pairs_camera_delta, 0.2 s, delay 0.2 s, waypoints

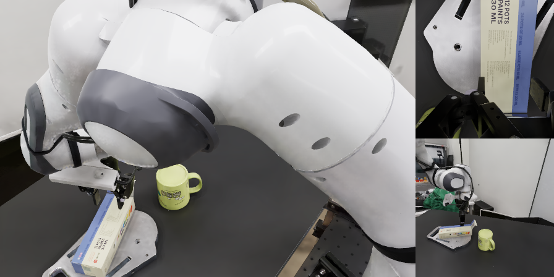R -236 152 939, -1 79 61, -98 -13 15, 57. Camera 851, 0 -74 -67

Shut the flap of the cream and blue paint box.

position x=+7 y=-40 z=+24 rotation rx=-6.7 ry=-1.3 rz=+1.3 grip=-21
